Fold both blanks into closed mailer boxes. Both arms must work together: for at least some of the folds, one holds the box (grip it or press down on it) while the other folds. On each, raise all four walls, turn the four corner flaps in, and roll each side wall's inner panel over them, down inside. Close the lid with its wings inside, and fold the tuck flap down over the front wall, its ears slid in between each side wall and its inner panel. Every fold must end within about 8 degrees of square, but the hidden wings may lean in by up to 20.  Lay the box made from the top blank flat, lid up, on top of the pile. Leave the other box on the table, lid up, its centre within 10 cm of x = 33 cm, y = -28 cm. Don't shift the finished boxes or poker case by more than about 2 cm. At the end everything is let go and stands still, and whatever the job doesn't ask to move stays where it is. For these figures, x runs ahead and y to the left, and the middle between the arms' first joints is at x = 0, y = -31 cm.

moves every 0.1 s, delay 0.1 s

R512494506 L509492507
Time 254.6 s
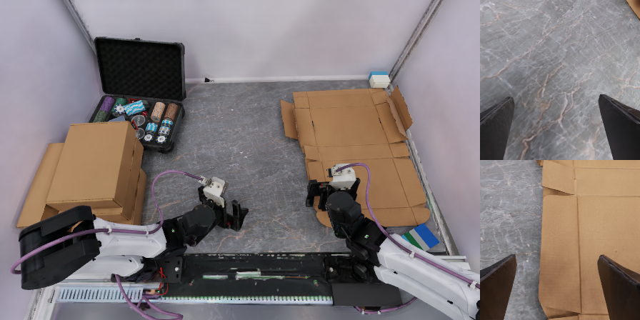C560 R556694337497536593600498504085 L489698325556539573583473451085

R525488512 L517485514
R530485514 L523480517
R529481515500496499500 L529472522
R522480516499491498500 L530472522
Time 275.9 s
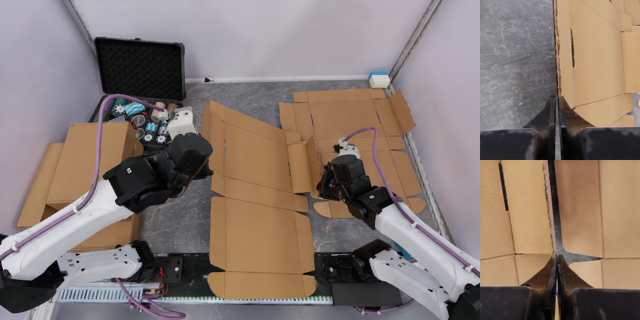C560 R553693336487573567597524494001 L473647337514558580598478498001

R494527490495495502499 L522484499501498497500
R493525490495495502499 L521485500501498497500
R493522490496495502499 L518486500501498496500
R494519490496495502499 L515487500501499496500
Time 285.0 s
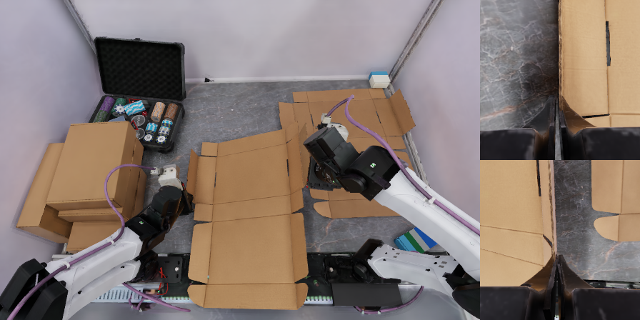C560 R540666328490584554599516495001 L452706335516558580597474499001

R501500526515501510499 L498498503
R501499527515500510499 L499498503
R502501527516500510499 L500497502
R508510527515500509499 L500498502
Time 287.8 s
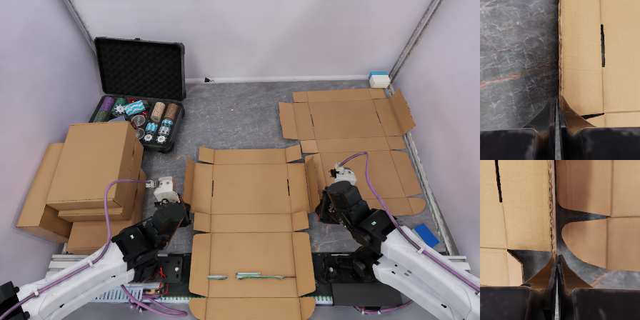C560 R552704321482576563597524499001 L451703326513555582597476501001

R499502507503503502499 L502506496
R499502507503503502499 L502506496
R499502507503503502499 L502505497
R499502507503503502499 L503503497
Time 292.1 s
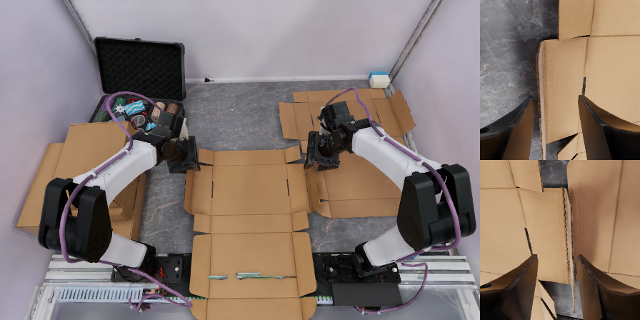C560 R549693354479593529597523494041 L454694355519591536598479503043

R495499513490495501500 L508497514486506497500
R497499505490495501500 L505498505486506497500
R497498502491495501500 L504497502487505497500
R496498506491495501500 L505496507487505497500
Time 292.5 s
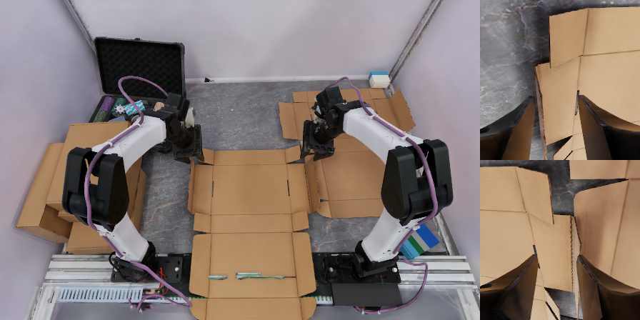C560 R547694362479595522597523495041 L457695363520595525598479502043

R497499505492496501500 L504497507489504497500
R498499501492496501500 L503497502489504497500
R498498499492496501500 L503496500490503497500
R498498499493496501500 L503495500491503496500
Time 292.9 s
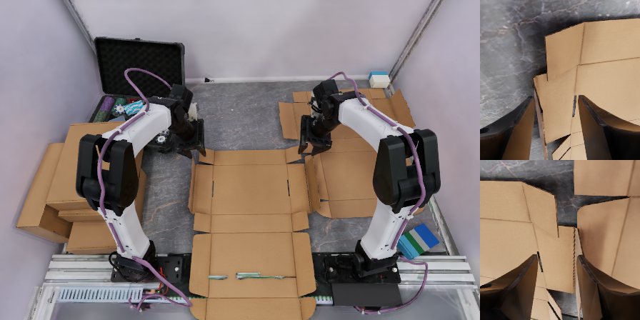C560 R546694367478596518597523495041 L458695368520597517598480501043

R498498500493496501500 L503496501491503496500
R498499499493497501500 L502496501491503496500
R499498497494497501500 L501496499492503497500
R499498494495497501500 L501496495493502497500
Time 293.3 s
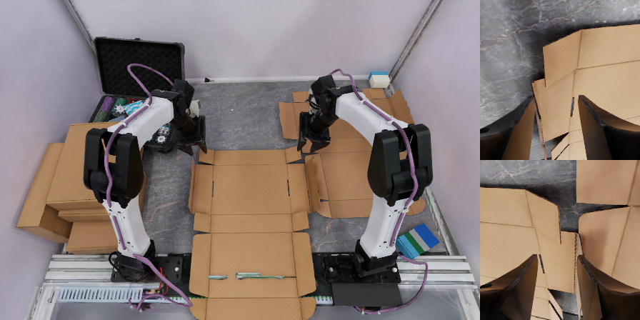C560 R546694370478596515597523496041 L459695370520597514598479501043

R500498491495497501500 L501495492494502497500
R500497492496497501500 L501495493495502496500
R500497493496497501500 L502495494496502496500
R499497494496497501500 L502495495496502496500
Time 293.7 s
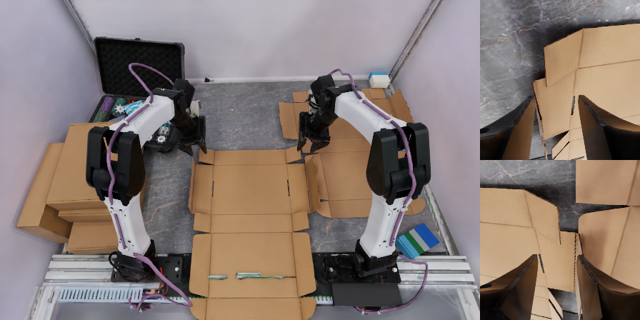C560 R546695369478597514597523496041 L458695370520597511598480501043

R499498494497498501500 L501495496497501497500
R500500495 L501497497497501498500
R500500496 L501499498
R500500497 L501501498
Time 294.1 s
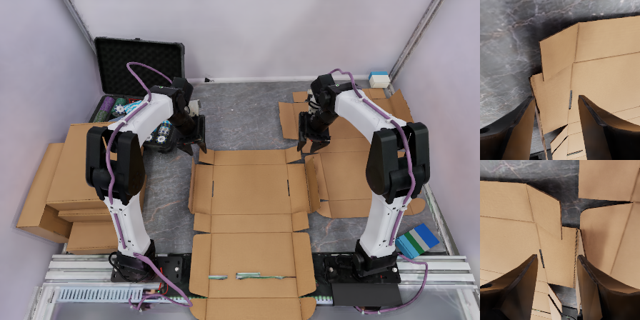C560 R546694368477597511597523497041 L459694369523597508597477500043

hold
hold
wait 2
R497507503496498503500 L499506503497501497500
R494512506493496507500 L499513506493502493500
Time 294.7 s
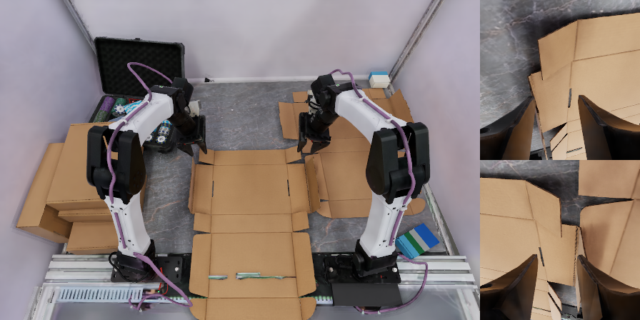C560 R546694368477597510597524497041 L459694368523597507597476500043

R491518508489494510500 L499519508490503490500
R490519508488493512500 L499522508488504488500
R486524503491494509500 L507526503491504491500
R483525499495495507500 L514526499495504493500
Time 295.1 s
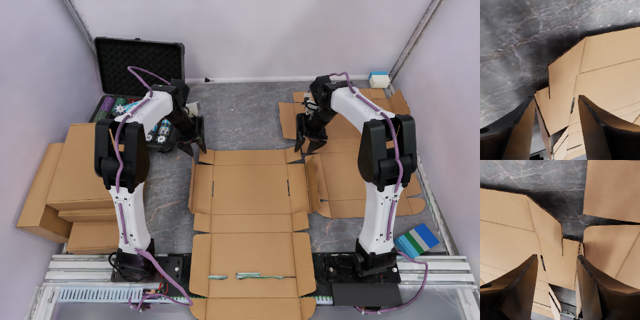C560 R544700371469595500595531498041 L458701372531595498595469502043

R483524496498497504500 L518524497498503496500
R480514499500498499500 L521513498500502501500
R477507498500498495500 L524507497500502505500
R479502498500499495500 L521503496499501505500
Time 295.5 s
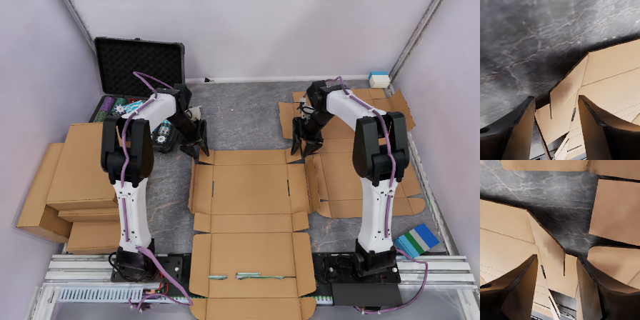C560 R541706371466594496594534500041 L460706372533594494594467501043

R483498501501500493500 L517499499500499507500
R489496502501502492500 L512497502500497508500
R491496502500502492500 L509497502500497509500
R491497500499502492500 L510498499499497509500
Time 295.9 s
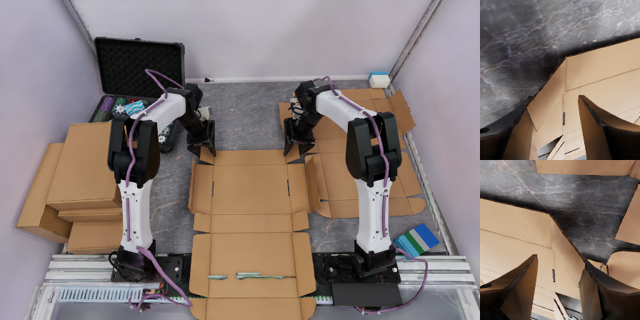C560 R535705371470595496595530502041 L466705372530595495595470498043

R492499499495501486480 L508499497494498514479
R495499498491501480480 L505499497490498519479
R496499498488500475484 L504499498487499524484
R500499492485500472500 L501500491484499528500
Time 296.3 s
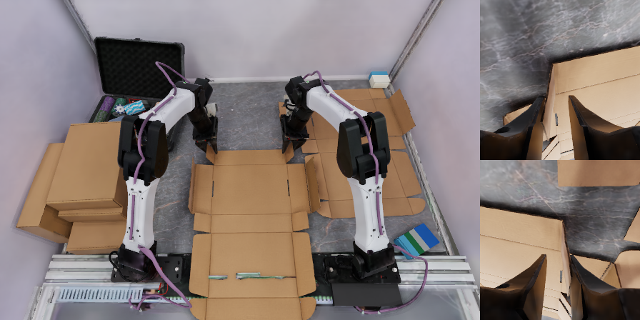C560 R532704374479598495598521502022 L469704375521598493598479498022

R506499486486501477493 L496500484486499523494
R511498482489502483493 L491498480488498517494
R514496480491502488495 L488496479491497512495
R511494486495502492500 L490494487495497508500
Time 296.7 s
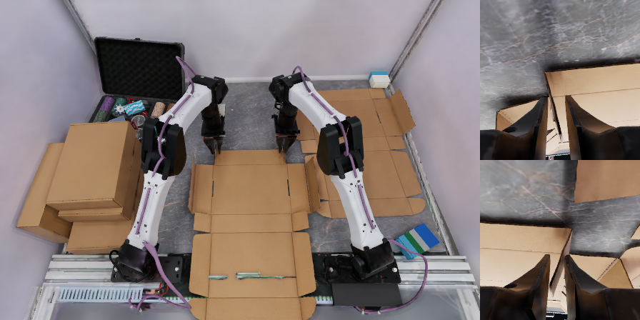C560 R530705374494599485600506502016 L471706375505598483600494497016

R508495492497501494500 L494496493498498506500
R506496496499501495500 L495498495499498505500
R504497497499501496494 L497498496499498504494
R502498499500501497494 L498499498500499502494
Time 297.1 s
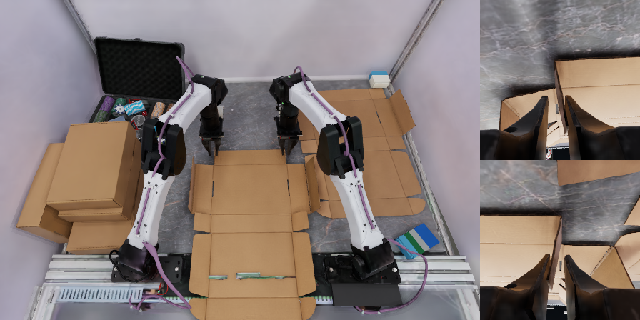C560 R532704371499598482600501501014 L469705373500598481600499499014

R500499500500500499495 L500499498
hold
R498502500 L502499499
R498502499 L502499499
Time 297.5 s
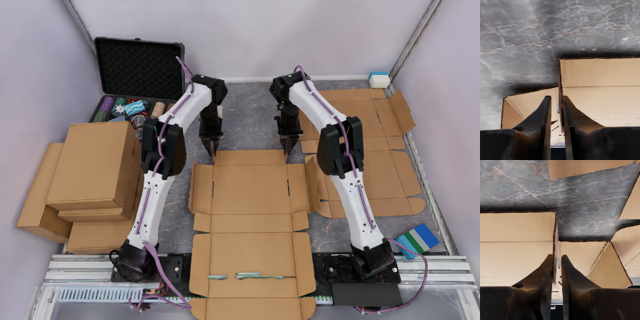C560 R532703371500598482600500500009 L469705373499598480600501500010

R498503499500499500491 L502499499500500500491
R498503500500499500491 L501499499500500500491
R499503500
R500502500
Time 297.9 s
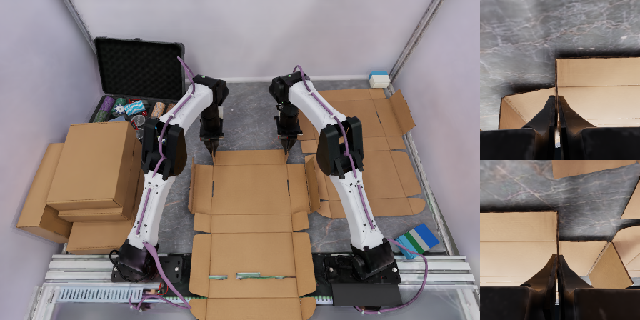C560 R532703371500598482600500500001 L469705372499598480600501500001

R500502500
R500502500
R500502500
R500502500
R500502500
hold
L499499501
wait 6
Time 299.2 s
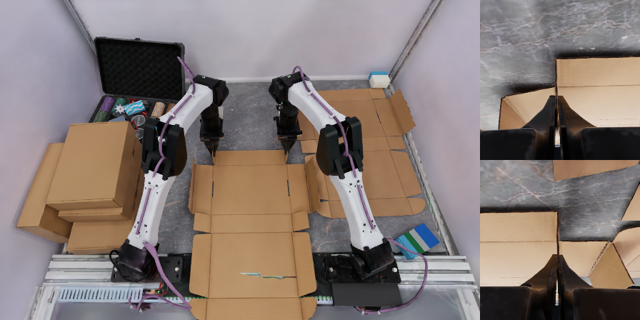C560 R532704371501598482600500500001 L469705372499598480600501500001

hold
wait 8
R500491500508500500499 L501493501508500500500
R501483500515500501499 L501486502516500500500
R501480505522501501499 L501483507523501499500
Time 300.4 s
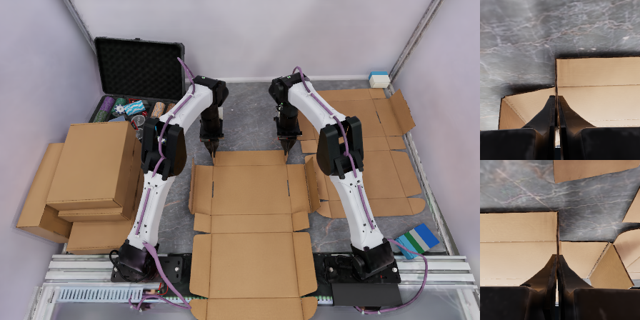C560 R532704370500599484600500501001 L469705370499598481600501500001

R501479514528501500499 L502481518529501500500
R502479525532502500499 L502488531533501501500
R503479529534502500499 L502498536534501502500
R503479530535502500499 L502502538534501502500
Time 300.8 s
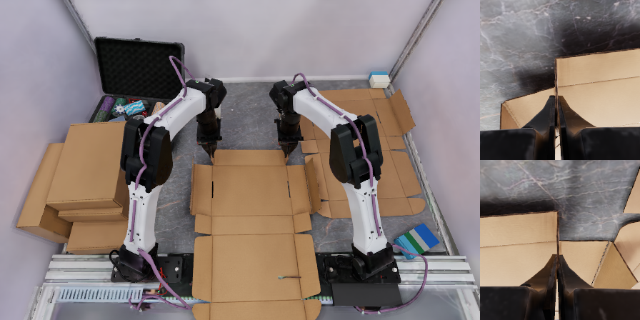C560 R532702369499600504600501501001 L469699369501600502600499500001

R503479531536502500499 L502500539535500502500
R502479533537502499499 L502496541536500502500
R502480536537502499499 L502493542537500502500
R503480536537502499499 L502492542537499501500
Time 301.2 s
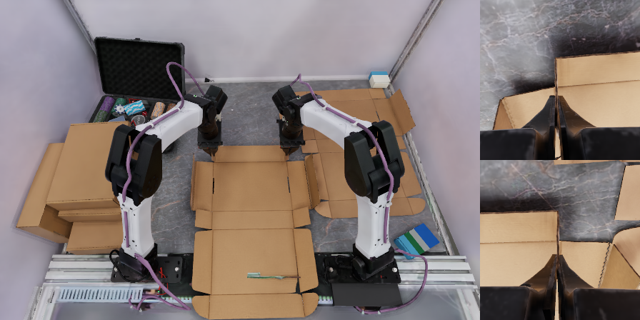C560 R532701371499596528600501500001 L470700372501596527600499498001

R503481536538502499499 L502491543537499501500
R504482537538502499499 L503490543538499501500
R504483539539502498499 L504488544538499501500
R505484540539503498499 L504487544539499501500
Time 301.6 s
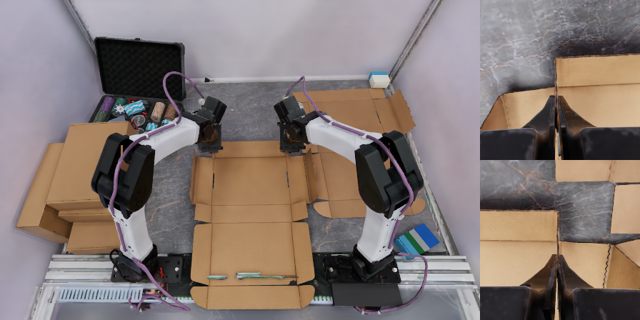C560 R532701374498587549600502502001 L469702375501588547600499498001

R500500500500500500499 L500500500500500500500
R500500500500500500499 L500500500500500500500
R499497493495500500499 L500500497495500500500
R499497493496500500499 L501504500
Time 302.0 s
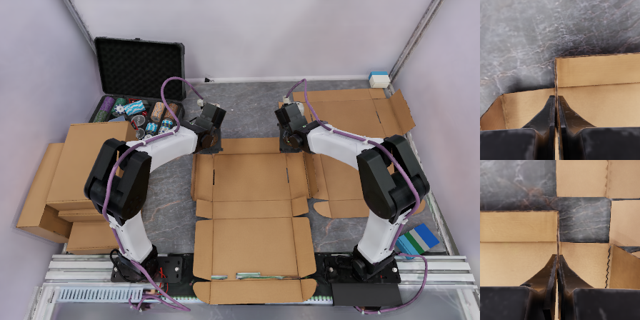C560 R532701376498582557600501502001 L469701376501583556600499499001

R500498494497500500499 L502504501
R500498494497500500499 L502504501
R500492492501501500499 L501503499503501501500
R500487491505502499499 L501502498507501502500
R501484494509502499499 L501498501511501502500
R502481498512502499499 L501492507514501502500
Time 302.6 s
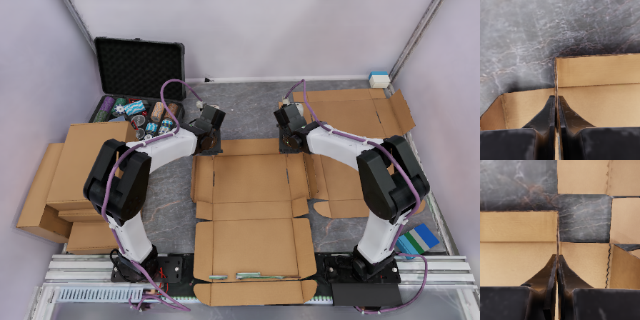C560 R532701374498582558600500502001 L469702375501583556600499499001

R503482507514502500499 L502491516517501503500
R504482515516502500499 L503491523519500503500
R504482519518502500499 L503491528521500502500
R504483523520502500499 L503492531522500502500
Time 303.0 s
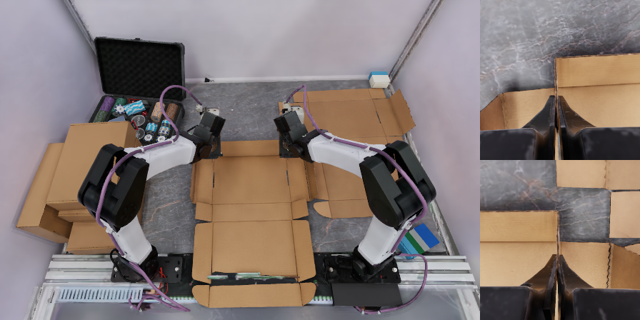C560 R532701373499577564600500501001 L469702374502578563600499498001

R504483523520502500499 L503492532522500502500
R504483524520502500499 L503492532522500502500
R504484524520502500499 L503493532522500502500
R504484524521502500499 L503494532523499502500
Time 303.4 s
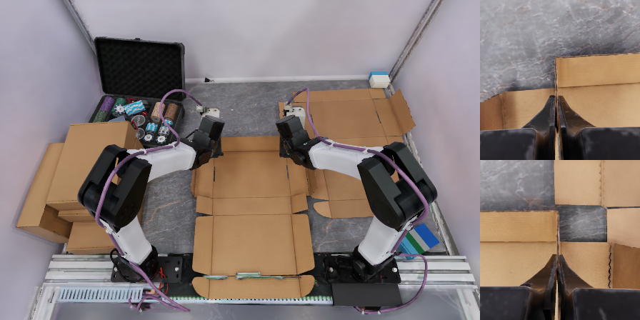C560 R533701377499568573600501501001 L470701378503569572600499497001

R504486525521502499499 L503496533523499502500
R504487526521502499499 L503496532523499502500
R504489526520502499499 L502498531522499502500
R504491524519502499499 L502500529521498502500
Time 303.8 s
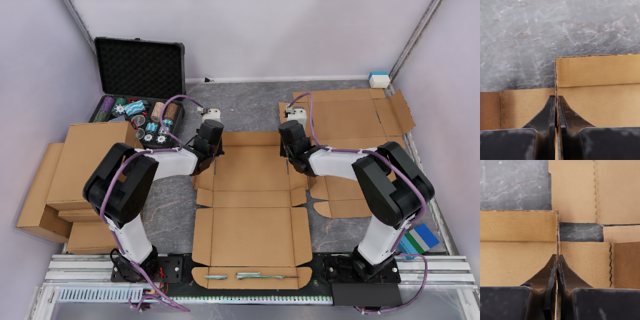C560 R534701382500556583600500500001 L471702384504556582600499496001

R504491519516501499499 L501500524517498501500
R504493513515501499499 L500503517516499501500
R504495508514501499499 L500505510515499501500
R504496506513501499499 L500506507514499501500
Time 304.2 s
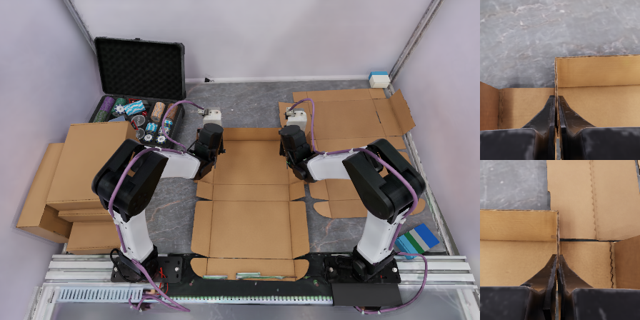C560 R534702385500547589600501500001 L471702388504547588600500496001

R504498504513502499499 L499507506514498501500
R503500503512502499499 L499509504514498501500
R503501502511502499499 L498511503512498501500
R503500502508501499499 L498510502509499501500
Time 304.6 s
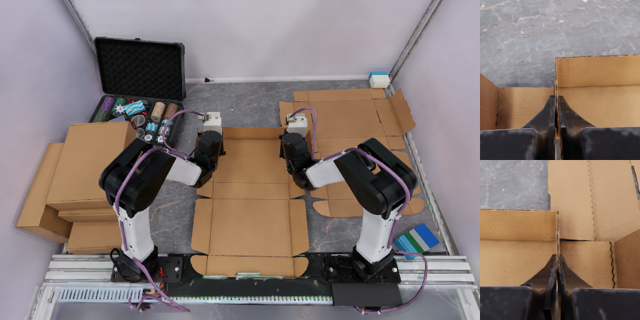C560 R534703385500536593600501500001 L471703389504536593600500496001

R503499501505501499499 L498509502505499501500
R503499501 L498509501503499502500
R503499501 L498509501
R503499501 L498509501
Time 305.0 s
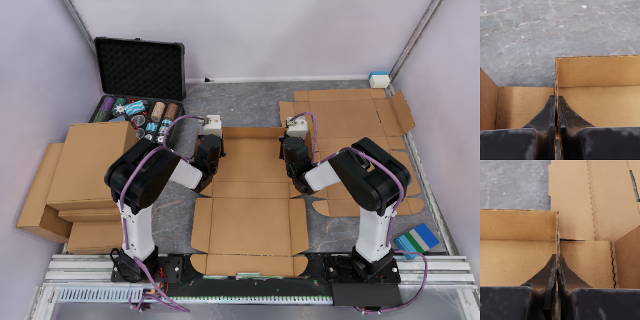C560 R534703385500532595600501500001 L471703389504532595600500496001

R503499501 L498509501
R503499501 L498509500
R503499500 L498509499
R502499500 L497509498
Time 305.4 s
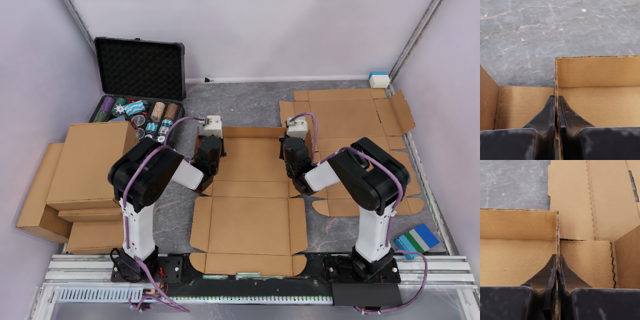C560 R534703385500531595600500500001 L472703390504529596600500496001

R502499500 L497508498
R502499500 L497508498
R502499500 L497508498497499502500
R502499500 L497508498497499502500
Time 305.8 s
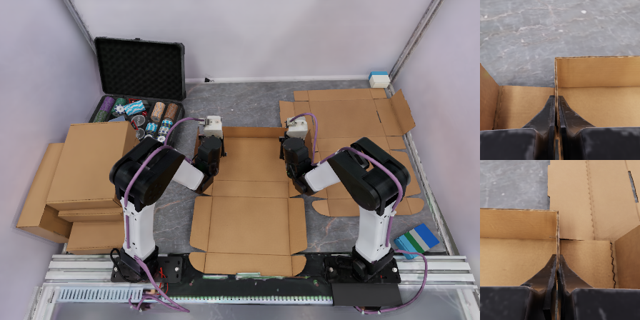C560 R534703385500531595600500500001 L472703390504528596600500496001

R502499500 L497508497497499502500
R502499500 L497508498497499502500
R502499500 L497508498497499502500
R502499500 L497508498497499502500
L497508498497499502500
L497508498497500502500
R501499500500501500525 L497508497497500502525
R501499500500500500525 L498508497497500502525
R500498501500500501521 L499507497498500501522
R494493504502498503500 L502494501
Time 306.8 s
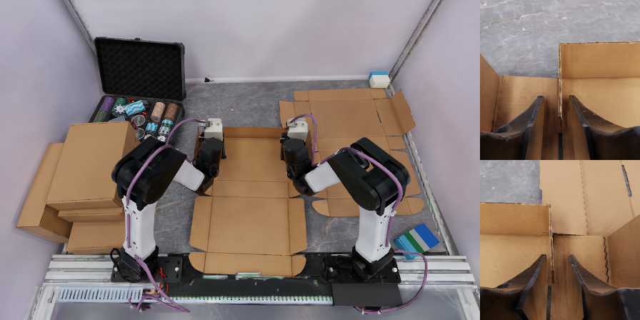C560 R536705384504533594600497497024 L470707389502532595600503497025

R491491505503498504500 L502489503503500498500
R491491505503498504500 L503490503503501498500
R492491505503498504500 L503490503503501498500
R493487491500499504500 L502485490500501498500
R493482477498500504500 L503481476498501498500
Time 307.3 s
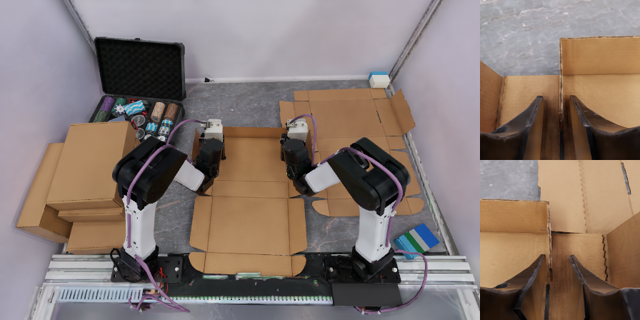C560 R536705384504534594600496497025 L470708388502533594600503497026

R494481471497501503500 L503480472497501498500
R496484460494502502500 L506476468496501497500
R501493455490504500500 L506478466495501497500
R507503457489505498500 L502485467494500498500
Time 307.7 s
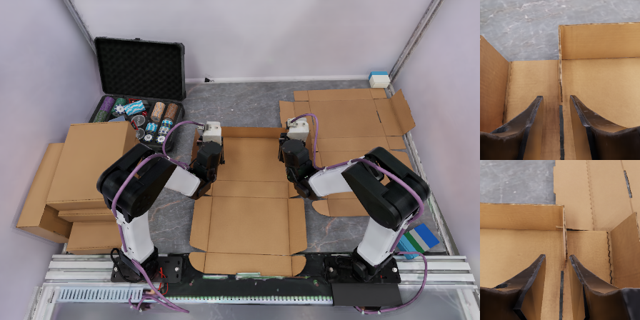C560 R532696377500533595600502499025 L470703380503536593600503495026

R510503454488505500526 L499487463493499496526
R514505452488505502526 L496489460492499494526
R516505447487504504519 L493491454490499492519
R514506458489503503500 L495492465493499493500
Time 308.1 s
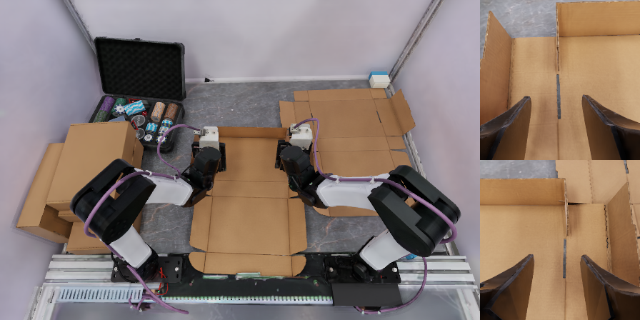C560 R532692366500539592600506498050 L469698369505542591600500494051

R513506458489503504500 L496492465492499492500
R513509455487503503500 L495496461491500492500
R513509446486502504500 L493496453489500491500
R512508456488501503500 L496495462491501492500
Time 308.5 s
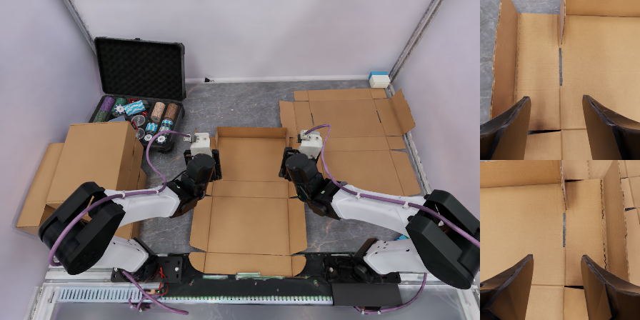C560 R533687353496545589599515497050 L466694357508547588600491496051

R510515456489502503506 L502502462492501491505
R507525456489502503506 L505513460491502492505
R504529452489501503500 L505519455490502492500
R506523464492502502500 L504511467493501493500
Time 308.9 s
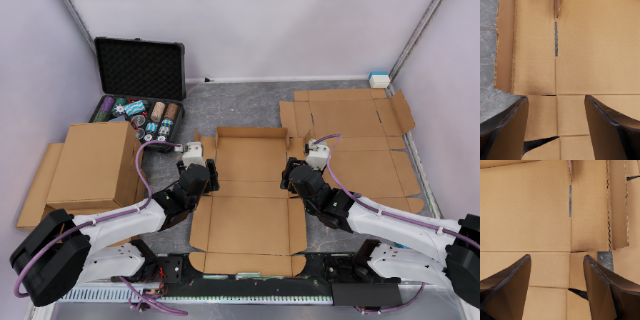C560 R533687343490550586597522498055 L467694347512551585599484495056

R509517472494504501500 L503505475496499492500
R509516477495505500500 L502505479496498493500
R509517476496504500500 L501506478496499495500
R510516479496504499500 L501504482497498495500
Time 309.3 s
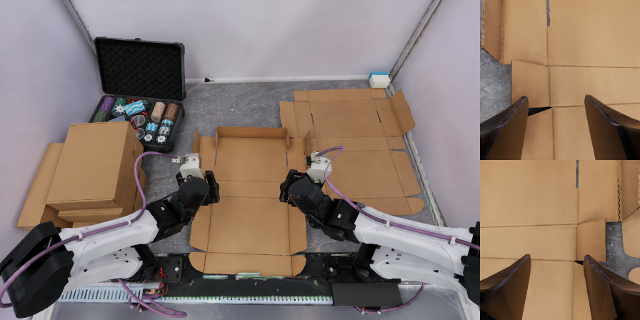C560 R531689334486553584596528498055 L468696339517554582597477494056

R511514483497504498500 L500503485498498496500
R511513486497504498500 L499504487498498497500
R511513487498504497500 L499504489498498498500
R512513487498503497500 L499502490499498498500
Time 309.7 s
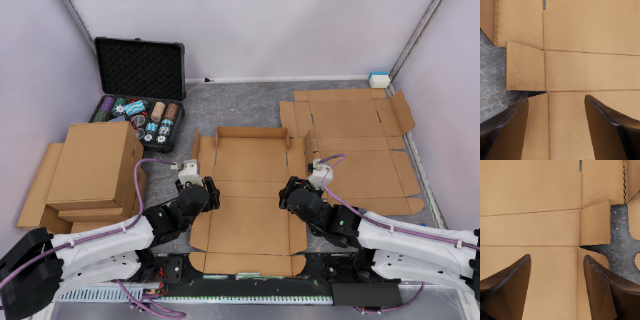C560 R530690330484554583595532497055 L468697334520555581596473495056

R512513488498503497500 L500502490499498498500
R512512490498503496500 L499502491
R512511493499503495500 L498502494
R512511495499503494500 L497501497
